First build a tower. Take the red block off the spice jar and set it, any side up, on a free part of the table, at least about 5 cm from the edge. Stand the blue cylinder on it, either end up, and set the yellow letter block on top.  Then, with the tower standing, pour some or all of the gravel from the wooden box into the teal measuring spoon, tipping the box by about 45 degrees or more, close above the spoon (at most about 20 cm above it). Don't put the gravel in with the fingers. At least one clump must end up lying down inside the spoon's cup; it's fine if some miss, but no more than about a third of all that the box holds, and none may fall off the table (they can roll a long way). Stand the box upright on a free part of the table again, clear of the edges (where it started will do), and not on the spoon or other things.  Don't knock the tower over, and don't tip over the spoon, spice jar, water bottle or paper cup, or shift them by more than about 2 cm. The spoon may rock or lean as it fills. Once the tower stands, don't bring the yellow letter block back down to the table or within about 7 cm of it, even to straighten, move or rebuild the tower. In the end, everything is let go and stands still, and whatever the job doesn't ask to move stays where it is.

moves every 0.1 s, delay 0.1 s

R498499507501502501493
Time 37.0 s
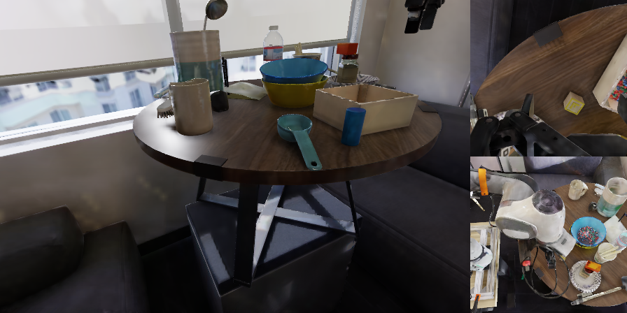C528 R596506386503600502423504436089e638432272

R495498513502505501493
R489496531504511502487
R484493548505516504494
R478491564507521505488
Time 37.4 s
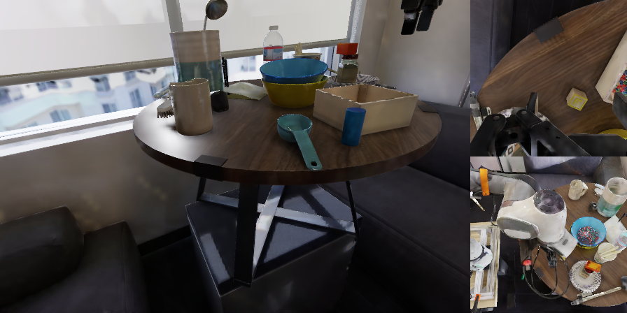C528 R595505390502600505419505442074e636432276

R475491574507525506494
R474491580507527506486
R473490582507527506491
R473490579507526506491
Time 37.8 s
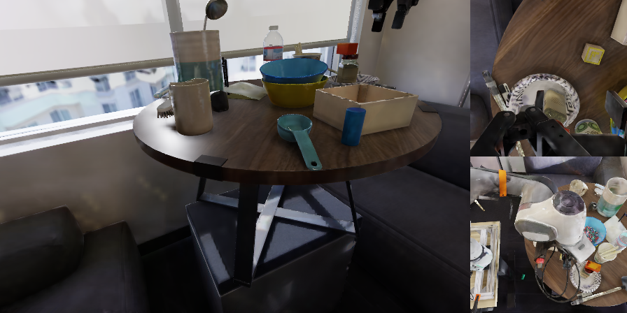C528 R588503410499599513407504464061e629433287

R474490575507524506500
R479491561506519505500
R484492548505515504500
R490494532503510503500
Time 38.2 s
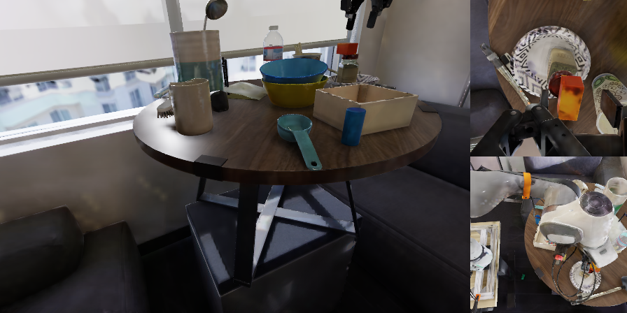C528 R583501425499598519402503482059e623435299

R494494520502506503500
R496495512501503503500
R497495508501502503500
R498496506
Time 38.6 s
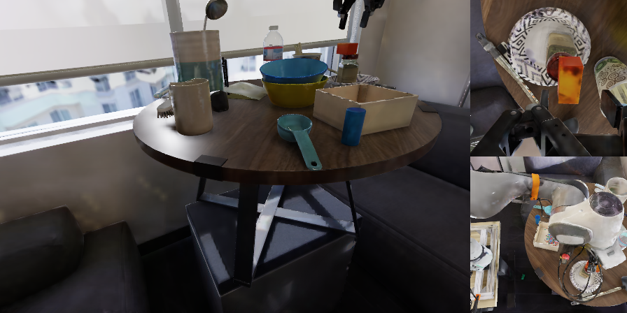C528 R581501431499598520401502487059e621436303

R498497505
R498498504
R498500503
R499500502
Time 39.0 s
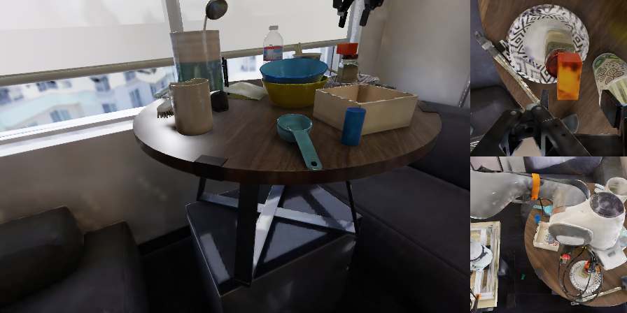C528 R581500432498598521401500488059e621436303

hold
hold
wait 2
R501511501500500500492
R501521502500500500492
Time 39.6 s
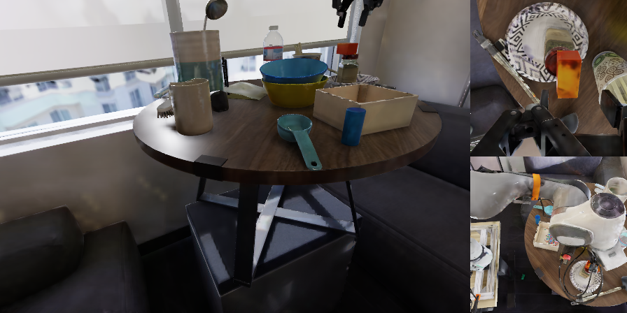C528 R581500432497598521401500488059e621437304

R501532503500500500494
R501540504
R501536502
R501529500
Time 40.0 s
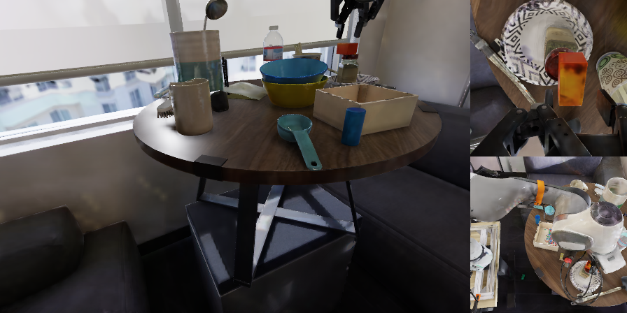C528 R581509435497598521401500489052e620437306

R501517498
R501508496
R501503495
R502502495
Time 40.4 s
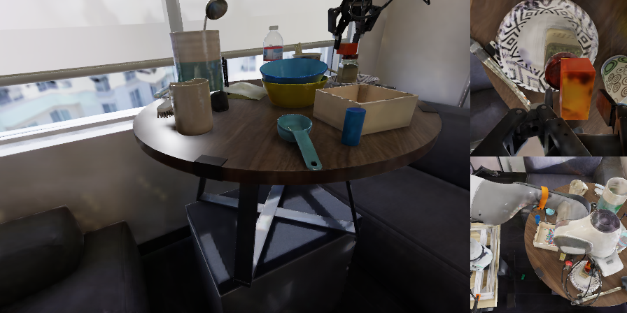C528 R581513436498598521401500489052e619438307

R502502494500499500489
R502502494500499500489
R502501495500499500460
R502500495500499500460
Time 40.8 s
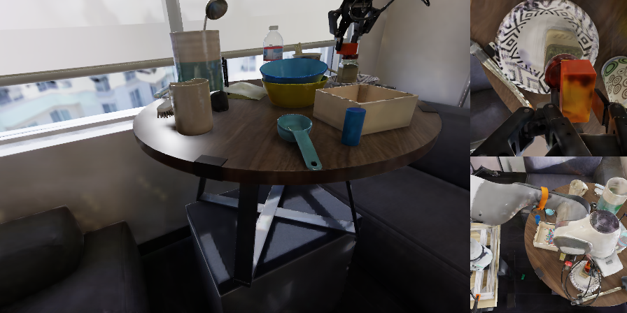C528 R581514435498598521401500489040e619438307

R501498496500499500460
R501498497500499500469
R500492499500499500471
R499486500500499499471
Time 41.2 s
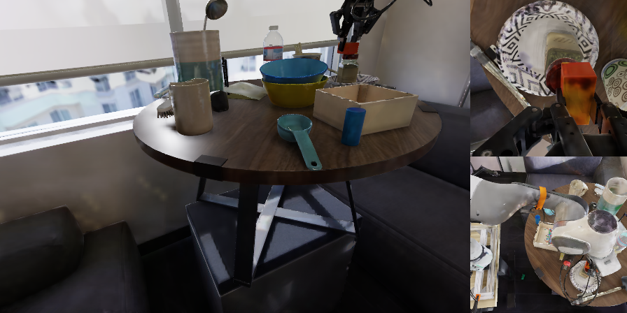C528 R581514434497598521401500489029e620437306

R494478491500499499471
R488471481
R476475460
R467481442
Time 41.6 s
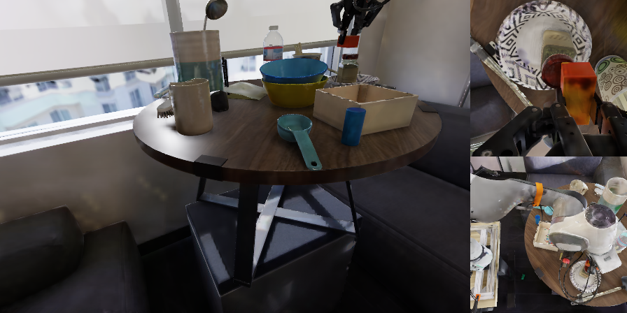C528 R579508432496597523401498487029e621436303

R460491430498501497490
R457497425498502496490
R452500428499503496490
R449500434499503496490
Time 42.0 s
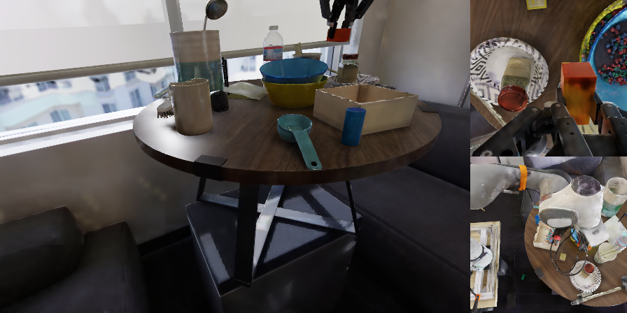C528 R561505411494598521401497486029e623433292

R445500440499503496490
R443500445500503496490
R442500449500503496490
R441500451500503495490
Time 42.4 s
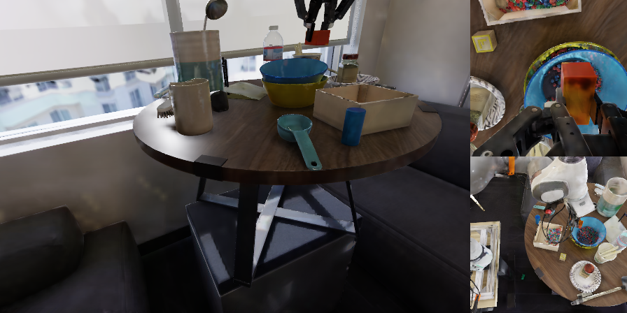C528 R543505395493598521401496486029e623433287

R442504456500503495490
R443508462500503495490
R449525481500504496490
R454541497500504496490
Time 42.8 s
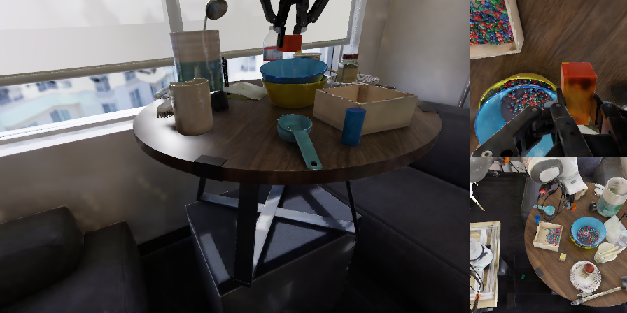C528 R525507378493598521401496485029e620433286

R460559515500504496490
R462571526501503497490
R468571528501503497490
R473565525501502498490
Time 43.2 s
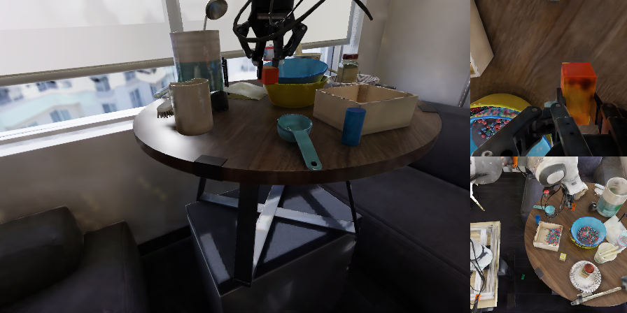C528 R515523377496598519401498487029e613435293

R480547519502502498490
R486531515502502499490
R491516512503502499490
R493507510503502499490
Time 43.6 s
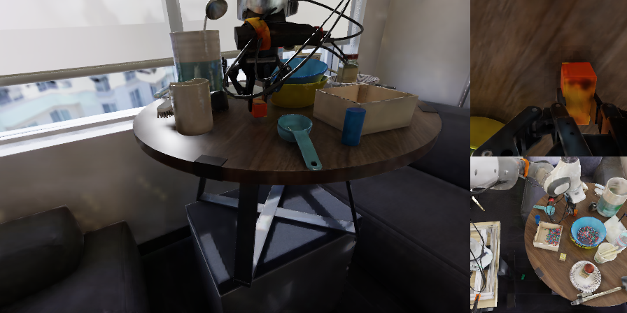C528 R511539380496598519401499487029e606438300

R495503510503502498490
R496503509502502498490
R496503508502502498490
R496503508502502498490
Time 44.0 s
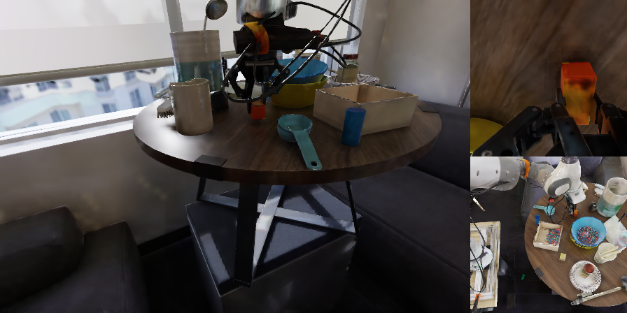C528 R510539381496598519401499487029e605439300

R496503508502502498490
R496503508502502498490
R495503507
R495501506
R497500505
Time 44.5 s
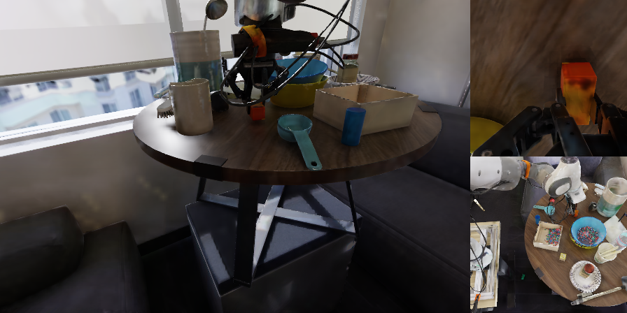C528 R510540382497598521401500488029e604439301

R499499503
R501499501
R503499499
R503499498
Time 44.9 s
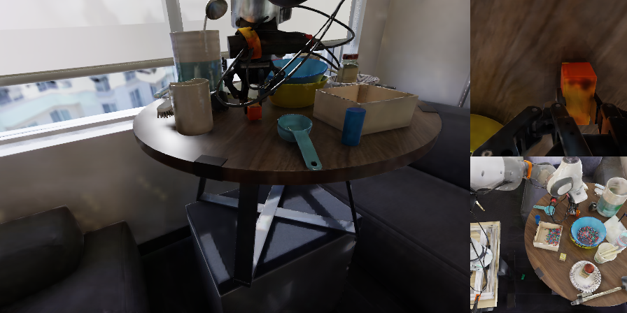C528 R508540383497598521401500488029e603440302

R503499498
R502499498
R502499498
R502499499
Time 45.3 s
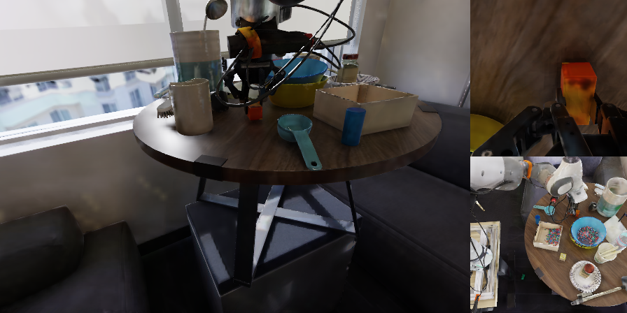C528 R509540383498598521401500488029e603440302

R501499499
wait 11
R500505499
R500509500
R500509500
R499508501
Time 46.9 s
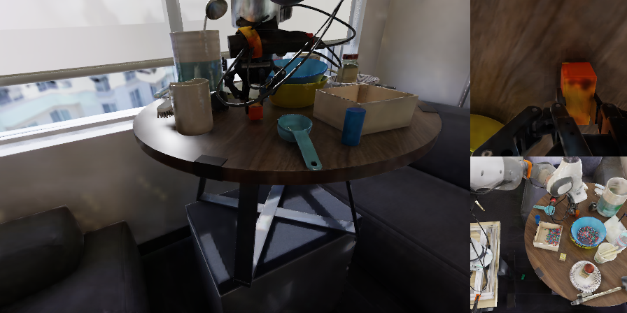C528 R509541383499598521401501488029e603440302

R498506501500500501523
R497505502500500501523
R498498500500500501524
R498492499500500501518
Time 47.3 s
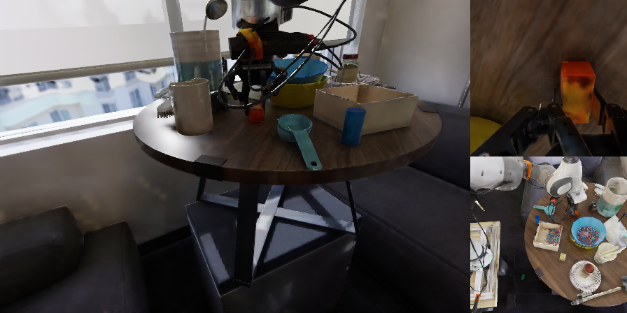C528 R510541382499598520401501488040e603440302

R504475492499504501515
R510458485498507502506
R522448472495513502506
R532445460493518503500
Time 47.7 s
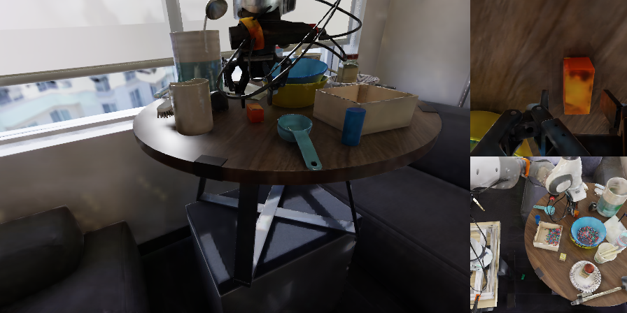C528 R511535381500598521400501492059e606438299

R543458448491521503500
R552474440490522503500
R559490434490523503500
R563499432490524503500
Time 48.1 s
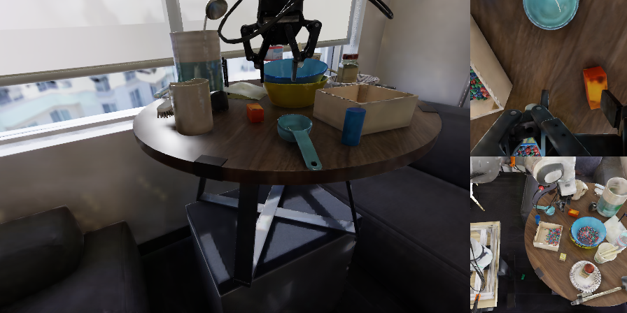C528 R525521367502599512401500515059e618433287

R563502434490523504500
R561502436491523504500
R549501448493519504500
R538501459495515504500
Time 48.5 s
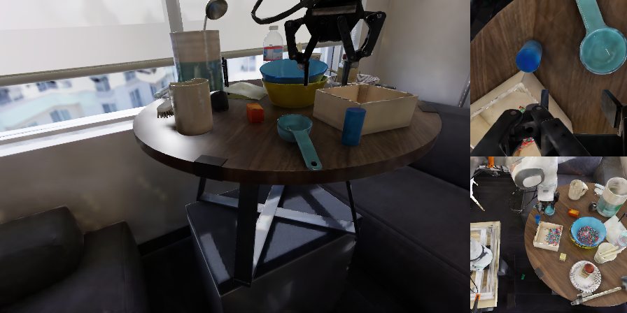C528 R542521349503600503407502536059e631432274

R522501474497509504500
R511501485497505503500
R503501492497503503500
R499501496497503502500
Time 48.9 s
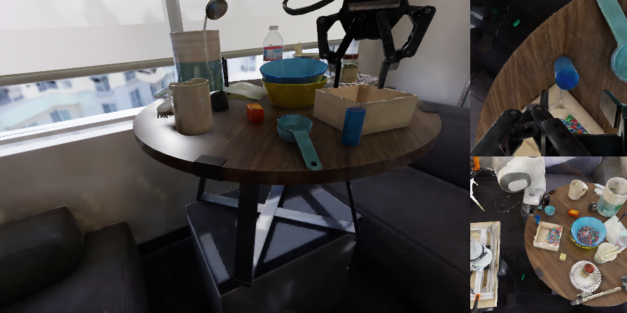C528 R548521344502600502409501542059e638433267

R497501497497502502500
R496501497498502502500
R497500498
hold
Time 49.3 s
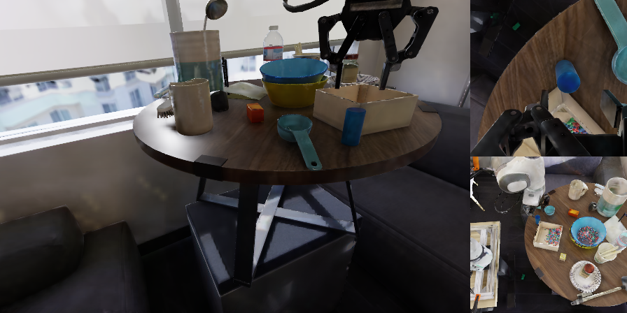C528 R548521343501600501410500543059e639433266

hold
hold
hold
hold
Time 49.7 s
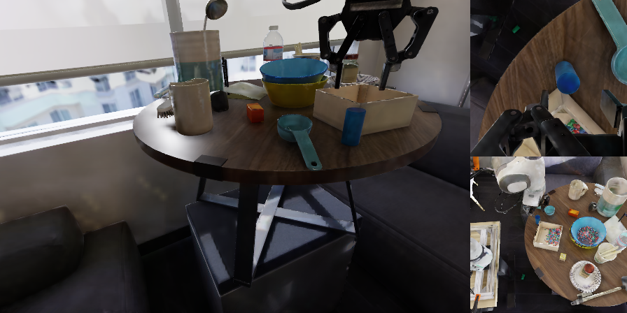C528 R548521343500600500410500544059e639433266

hold
hold
hold
hold
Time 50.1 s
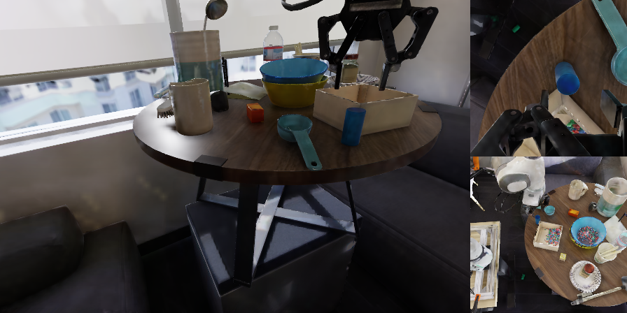C528 R548522343501600500410500544059e638433266

hold
R501511501
R503521500
R503533500
R501540501
R500536501
R498530501
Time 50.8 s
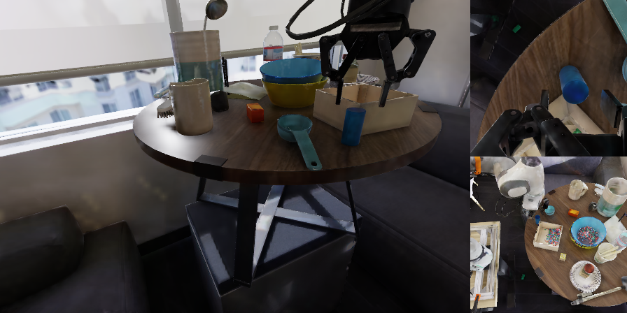C528 R549529342501600500410501544059e638433266

R497519502500499501495
R497511502500499501495
R497506502500499501489
R497505502501499501493
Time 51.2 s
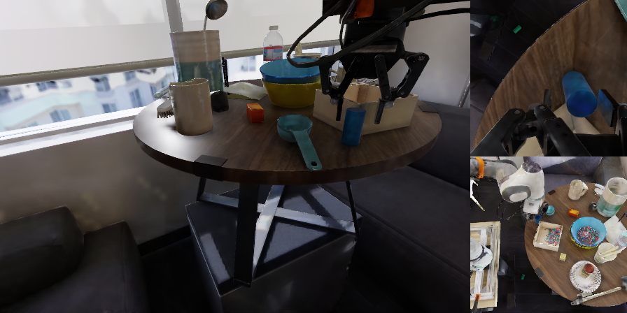C528 R549534342501600500410501544054e637433267

R497505502501499501488
R497505502501499501494
R497505502500499501460
R497505502500499501460
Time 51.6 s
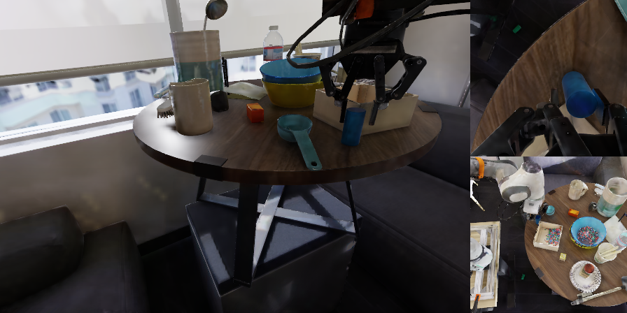C528 R549535342501600500410501544040e637433268

R497504502500499501461
R498502501500499501470
R498494501500499501470
R497488501500499500470
